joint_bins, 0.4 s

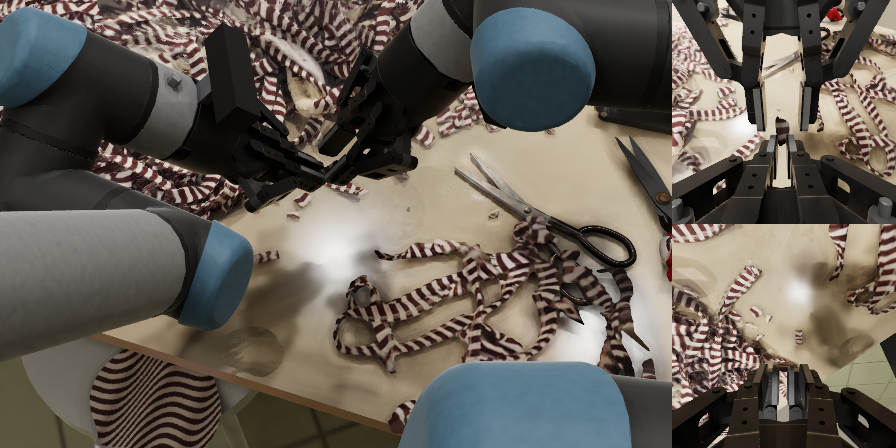R joints -169 -53 76 -101 -57 68, 611 137 129, -27 50 -82, -88 -48 0, 27. L joints -187 -65 119 -175 -125 44, 595 167 111, 34 -62 -71, -88 -48 0, 8. Camera 163 -2 768, 50 16 -85, 31 -95 0

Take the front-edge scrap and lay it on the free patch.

128 128 128 127 128 128 10 128 128 128 128 128 128 0
